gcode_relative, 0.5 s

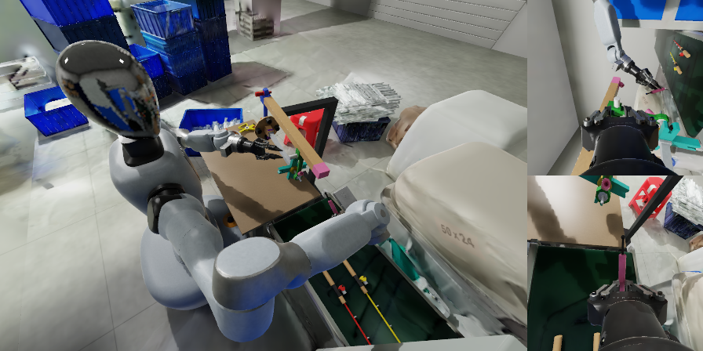R 525 -368 590, 34 40 -85, 94 -10 33, 14. L 422 -97 739, 49 -85 20, -4 -24 -97, 29. Camera 75 -585 1304, 32 57 -76, 87 -49 0

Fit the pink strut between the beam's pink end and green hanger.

T1 G91 G1 X-48.8 Y26.5 Z-5.5 A27.7 B6.3 C-9.7 S0.0
T2 G91 G1 X0.0 Y0.0 Z0.0 A0.0 B0.0 C0.0 S30.1
